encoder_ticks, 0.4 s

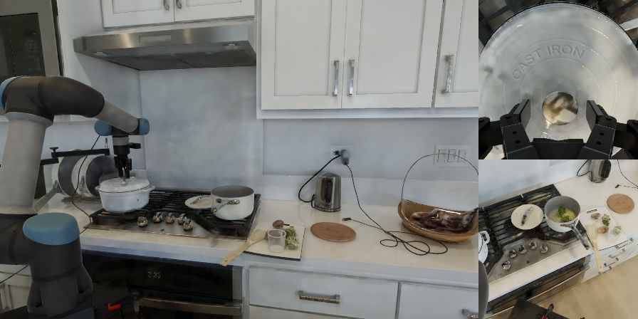R joints -128 -68 85 -107 -90 36, 282 583 211, 1 0 -100, 28 -96 0, 60. Camera 52 -829 512, 54 82 -17, 84 -55 -1
594,1269,3017,830,1024,2458,60

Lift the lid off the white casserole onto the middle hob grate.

593,1273,3021,827,1024,2457,20
